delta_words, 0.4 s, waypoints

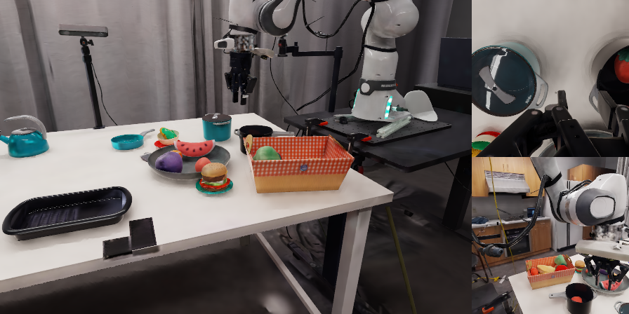R 12 227 1081, -3 100 2, 67 4 -74, 37. Camera 392, 0 38 93, 100 0 0

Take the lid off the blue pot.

R left 87 up 7 away 74 tipnear 1 ccw 37 tipright 2 close 1
